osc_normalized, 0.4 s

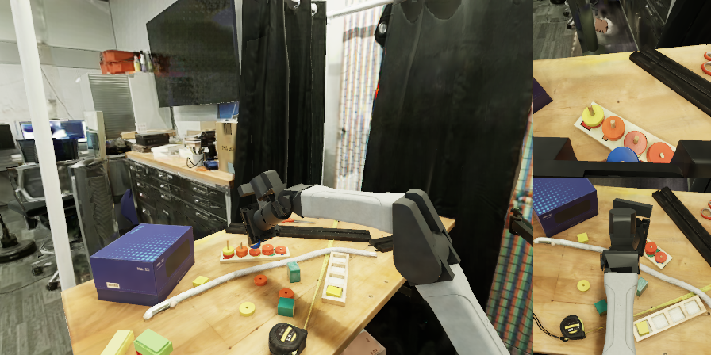R 591 7 77, 80 -15 -58, -18 -98 0, 32. Camera 66 440 447, 71 -66 -25, -69 -73 -4

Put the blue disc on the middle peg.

[0.097, -0.034, -0.031, -0.007, 0.002, -0.016, 0.44]
